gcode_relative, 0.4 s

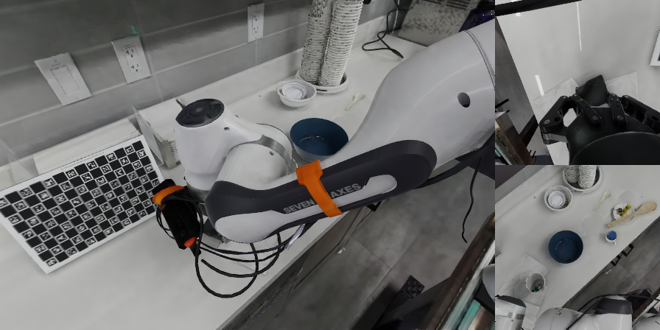R 536 472 19, 1 0 -100, 100 -9 0, 55. Camera 268 600 567, 52 -42 -74, -63 -78 0

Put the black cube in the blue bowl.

G91 G1 X2.8 Y-27.4 Z59.4 A0.0 B0.0 C0.0 S15.8
